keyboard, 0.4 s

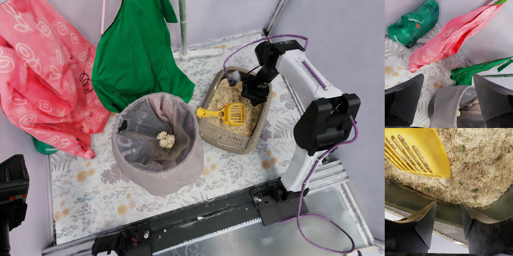R 254 683 319, -24 96 -13, 9 16 98, 42. L -349 353 2, -58 30 76, 50 -61 62, 87. Camera 767, 0 96 27, 100 0 0

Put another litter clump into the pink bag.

-
